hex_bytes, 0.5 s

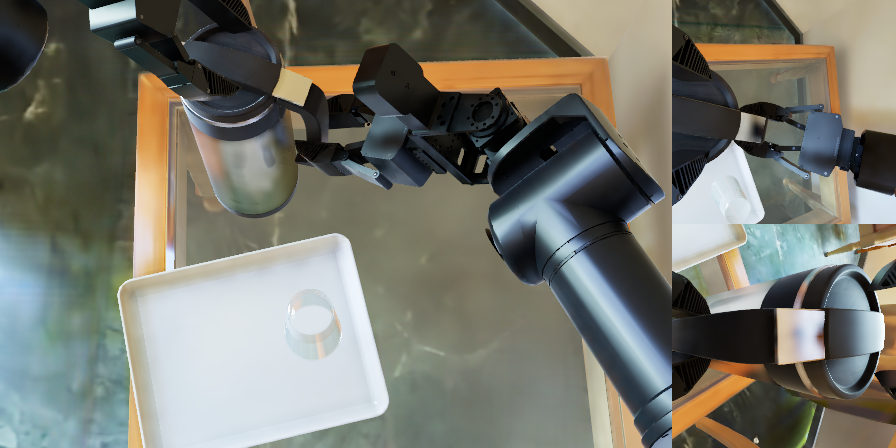R -21 894 370, -74 62 26, 33 0 94, 26. L -95 774 395, 55 83 -8, -14 0 -99, 58. Camera 1096, 0 96 29, 100 0 0

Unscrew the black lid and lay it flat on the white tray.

7FD7F98097FB805809FFF7FC7F480380080080065B
